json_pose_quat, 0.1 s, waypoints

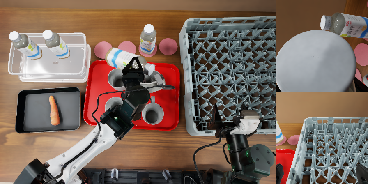R 252 -275 233, 96 1 -27, 1 -100 -1, 88. L 397 26 227, 96 -6 -28, -29 -16 -94, 56. Camera 145 5 880, 23 2 -97, 2 -100 -2
{"right": {"position": [0.252, -0.275, 0.233], "rotation": [0.005, -0.796, -0.002, -0.605], "gripper": 0.088}, "left": {"position": [0.397, 0.026, 0.227], "rotation": [0.368, -0.598, 0.533, -0.472], "gripper": 0.056}}

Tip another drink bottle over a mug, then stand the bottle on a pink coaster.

{"right": {"position": [0.253, -0.274, 0.234], "rotation": [0.006, -0.797, 0.001, -0.604]}, "left": {"position": [0.403, -0.026, 0.237], "rotation": [0.276, -0.732, 0.350, -0.515], "gripper": 0.016}}
